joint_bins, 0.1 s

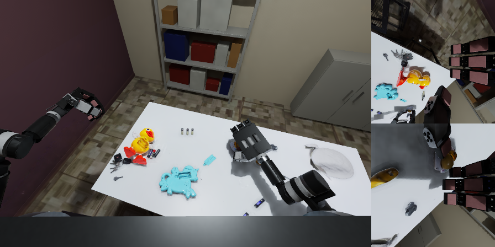R joints 107 -67 -120 -99 -29 14 25, 556 -277 39, 41 64 -65, 89 -45 11, 29, tips -24 91 162, -27 135 163, -40 140 125, -37 158 98. L joints 55 52 100 107 -20 -58 125, 616 395 200, 55 -84 -3, -55 -39 74, 50, tips -22 -99 157, -27 -148 163, -34 -169 139, -32 -188 111. Torso joints 13. Base. Camera 111 2 738, 64 0 -77, 0 -100 0

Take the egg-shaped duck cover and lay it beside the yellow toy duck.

128 128 128 127 129 129 128 60 128 128 128 128 128 128 128 128 128 128 128 128 128 128 128 128 128 128 128 104 128 128 128 128 128 128 128 128 128 128 128 128 128 128 128 128
